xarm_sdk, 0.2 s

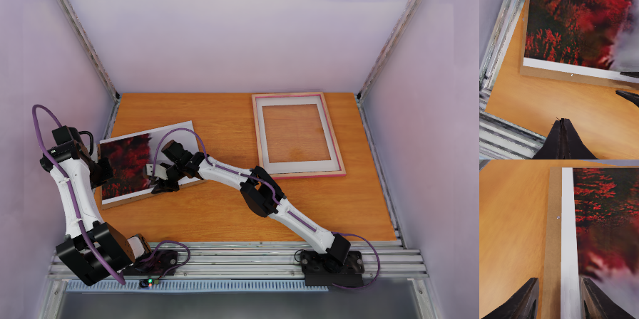R 260 314 41, -24 79 -56, 96 28 -1, 30. L 210 421 201, 23 10 -97, 43 -91 0, 0. Camera -163 4 967, 51 -1 -86, 0 -100 1
right.set_servo_cartesian([260.2, 314.2, 40.9, -179.0, -55.8, 105.6])
right.set_gripper_position(279)
left.set_servo_cartesian([210.1, 420.7, 201.4, 179.8, -14.5, 25.2])
left.set_gripper_position(0)

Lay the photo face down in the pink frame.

right.set_servo_cartesian([262.4, 309.5, 13.5, -176.7, -54.6, 103.3])
right.set_gripper_position(278)
left.set_servo_cartesian([210.1, 420.6, 201.5, 179.7, -14.5, 25.3])
